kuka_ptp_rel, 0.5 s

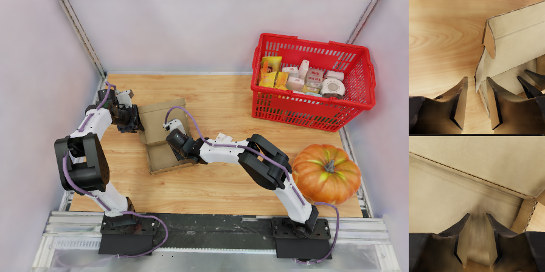R joints 61 129 88 -7 18 19, 303 146 20, 58 40 -71, 57 -82 0, 26. L joints 11 96 65 -33 21 2, 362 312 94, 47 -28 -84, -1 -95 32, 30. Camera -164 17 952, 50 3 -87, 3 -100 -2

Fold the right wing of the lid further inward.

R: PTP_REL {A1 -0.03, A2 0.00, A3 0.04, A4 -0.07, A5 -0.10, A6 0.04}
L: PTP_REL {A1 -9.79, A2 0.75, A3 2.77, A4 -3.38, A5 -20.18, A6 -11.84}
L: GRIP(13.9)
